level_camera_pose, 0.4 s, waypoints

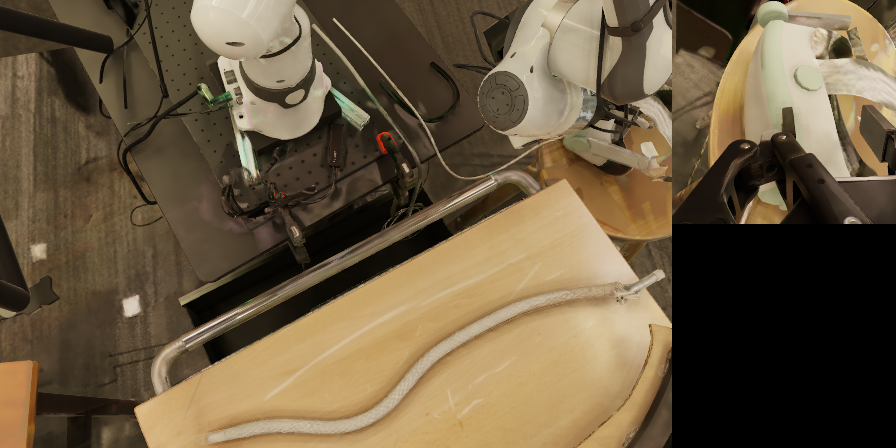R 438 791 476, 70 62 37, 68 -41 -61, 51. Camera 1514, 0 95 33, 100 0 0
R609698369570562537568459439051

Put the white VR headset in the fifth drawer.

R613699375568558546572458445088
